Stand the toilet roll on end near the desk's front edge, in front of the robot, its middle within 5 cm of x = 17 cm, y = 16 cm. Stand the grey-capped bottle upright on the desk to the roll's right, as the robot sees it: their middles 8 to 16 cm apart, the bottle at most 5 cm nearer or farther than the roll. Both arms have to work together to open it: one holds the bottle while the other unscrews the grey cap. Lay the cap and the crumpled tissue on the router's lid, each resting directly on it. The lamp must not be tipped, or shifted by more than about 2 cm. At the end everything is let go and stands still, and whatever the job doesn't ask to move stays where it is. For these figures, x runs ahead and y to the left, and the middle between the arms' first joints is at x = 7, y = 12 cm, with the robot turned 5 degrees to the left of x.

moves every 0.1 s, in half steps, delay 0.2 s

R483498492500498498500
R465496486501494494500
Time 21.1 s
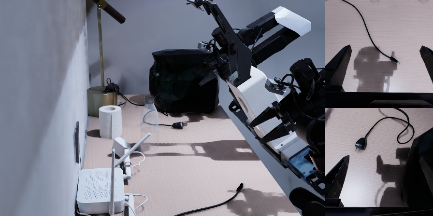C518 R532618699424563484477498597101 L560612544416554495493498600101

R438500479503490490500
R421506469501486488500
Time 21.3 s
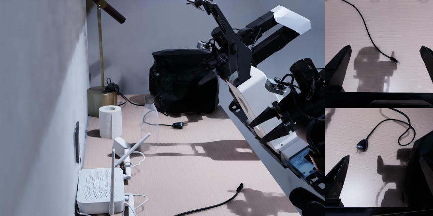C518 R528617697424563482476498597101 L560612544416554495493498600101

R408514459499484488500
R404522457501484488500
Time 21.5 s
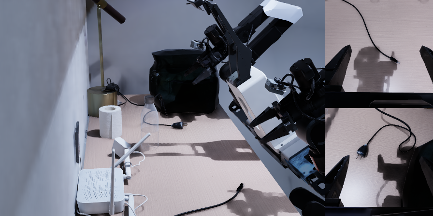C518 R521617694426564479472498596101 L560612544416554495493498600101

R400526460503488492500
R398526456501486494500
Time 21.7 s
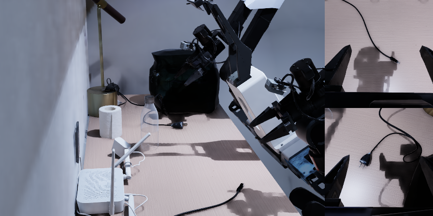C518 R514618691429566475467500594101 L560612544416554495493498600101

R399528452500486496500
R397528454500488500500
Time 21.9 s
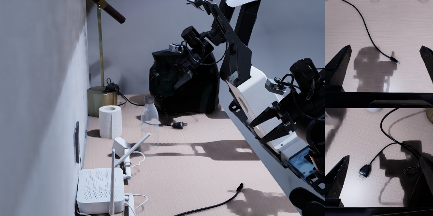C518 R502620686432567472462500593101 L560612544416554495493498600101

R399530450498486502500
R399530450498486502500
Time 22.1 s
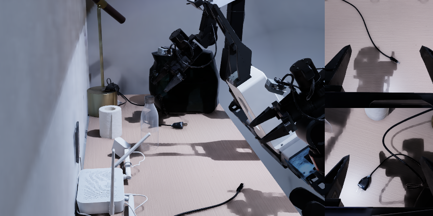C518 R492622682433567470459500591101 L560612544416554495493498600101

R401530450500488502500
R405528451498488504500
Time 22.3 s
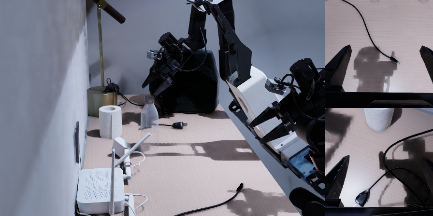C518 R483625678434567466455501589101 L560612544416554495493498600101

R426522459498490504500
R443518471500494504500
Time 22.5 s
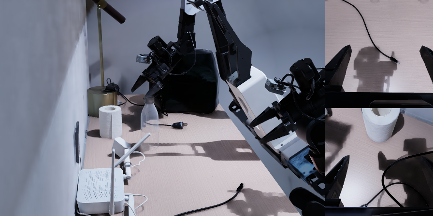C518 R476627674434566464452501588101 L560612544416554495493498600101

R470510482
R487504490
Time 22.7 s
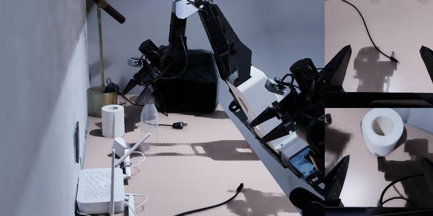C518 R469629671435565462450501586101 L560612544416554495493498600101

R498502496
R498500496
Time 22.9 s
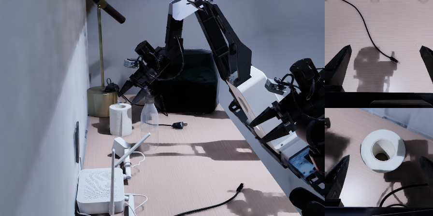C518 R467630670434565461450500586101 L560612544416554495493498600101

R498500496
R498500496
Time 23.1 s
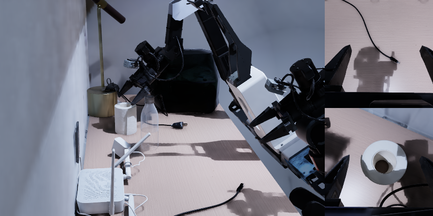C518 R467630670434565461450500586101 L560612544416554495493498600101

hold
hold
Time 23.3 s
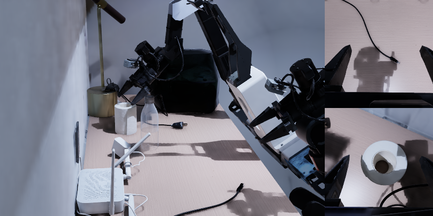C518 R467629670434565461449500586101 L560612544416554495493498600101

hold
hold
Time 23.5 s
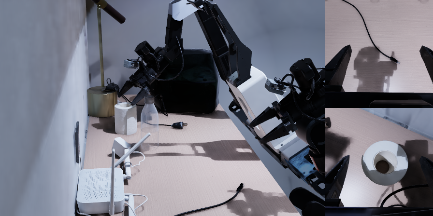C518 R467630670434565461449500586101 L560612544416554495493498600101

hold
R496514500500496500500
R494530499
R496550504502496496500
R497560506503494494500
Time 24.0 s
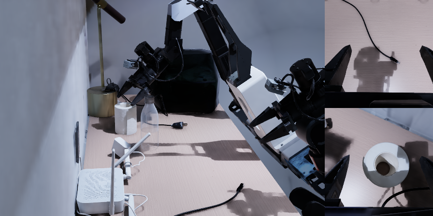C518 R466630669435564459447500585101 L560612544416554495493498600101

R501558506503496494500
R501552508502498496500
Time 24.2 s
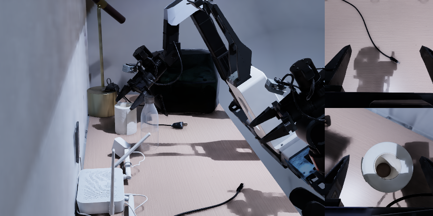C518 R466636668437564457444500583101 L560612544416554495493498600101

R503532506502498498460
R503514508502500498460
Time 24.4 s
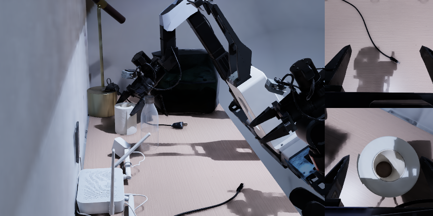C518 R466641668438565457443500582101 L560612544416554495493498600101

R501504506500502498460
R499500506500502500460
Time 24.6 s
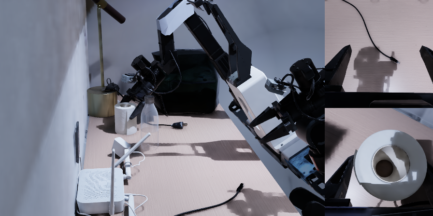C518 R466643668438566457443500582082 L560612544416554495493498600101

R499498506500502500460
R501500506500502500460
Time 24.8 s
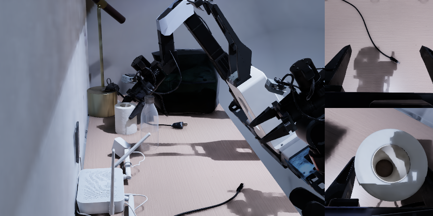C518 R466643668438566457443500582076 L560612544416554495493498600101

R502500504
hold
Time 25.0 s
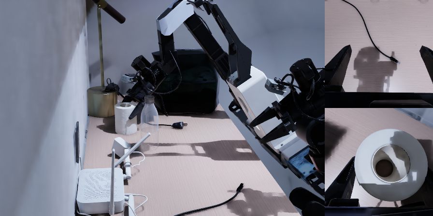C518 R466643668438566457443500582076 L560612544416554495493498600101

hold
hold
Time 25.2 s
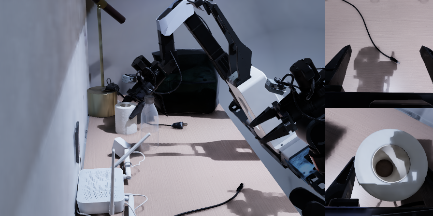C518 R466643669438566457443500582076 L560612544416554495493498600101

R501480492
R502462482
R532448464502480502490
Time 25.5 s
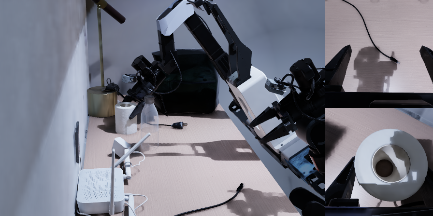C518 R466643669438566458444501583076 L560612544416554495493498600101

R565444445502462502490
R593460442502450500490
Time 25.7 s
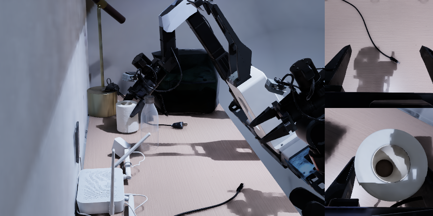C518 R468639667440567457441499581076 L560612544416554495493498600101

R605472442502446498490
R611486445502444496490
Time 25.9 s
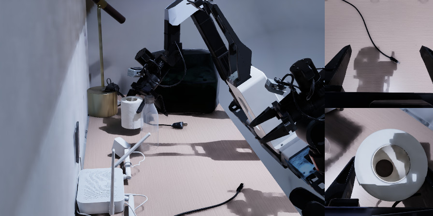C518 R477634662448568448428498570076 L560612544416554495493498600101

R612488441500440498490
R608492438498438498490
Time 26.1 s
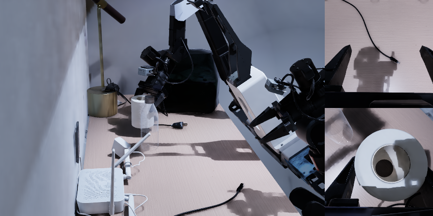C518 R485634658456569443419497559076 L560612544416554495493498600101

R606494434498438496490
R601496425496436496490
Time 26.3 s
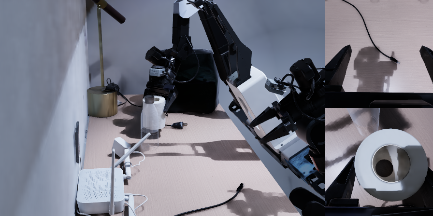C518 R495633653469570435409497541076 L560612544416554495493498600101

R596494419494434497490
R593498412495432495490
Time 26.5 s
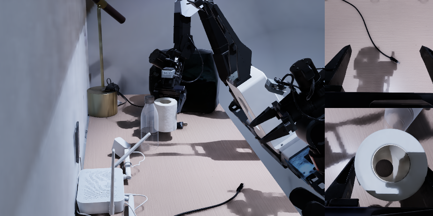C518 R508633645489570430401499515076 L560612544416554495493498600101

R595502412496432496490
R591504410495432495490
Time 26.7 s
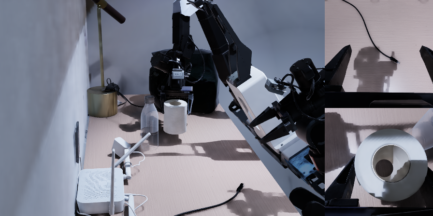C518 R514633640501570428400499498076 L560612544416554495493498600101

R591504410495434495490
R591510410495434495490
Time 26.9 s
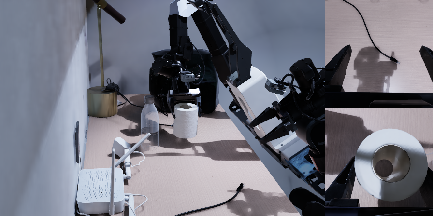C518 R523633632518569430403500475076 L560612544416554495493498600101

R591512410494434497490
R584520419496444498490
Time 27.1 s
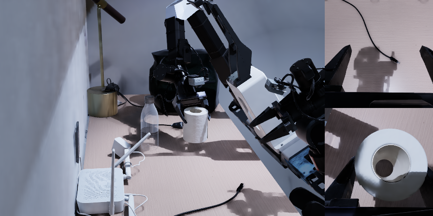C518 R531634624534568435411501455076 L560612544416554495493498600101

R579524427496450498490
R562524449498468500490
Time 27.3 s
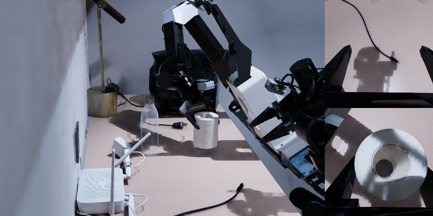C518 R541636615550566445425501434076 L560612544416554495493498600101

R548524465498486500490
R530518483
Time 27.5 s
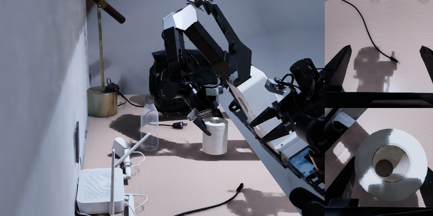C518 R546638610556566450432501426076 L560612544416554495493498600101

R520516488
R513514495
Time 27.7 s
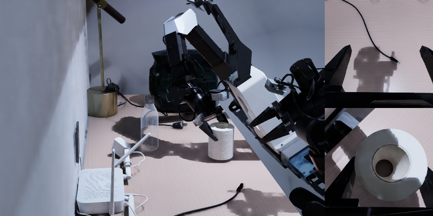C518 R550641608558566451435501424076 L560612544416554495493498600101

R510512497
R508506499
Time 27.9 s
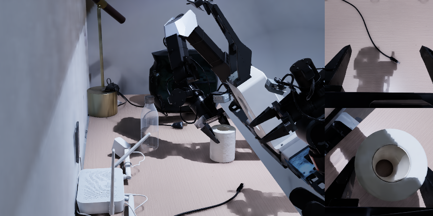C518 R551642607558566451435501424076 L560612544416554495493498600101

R506502499
R506502499
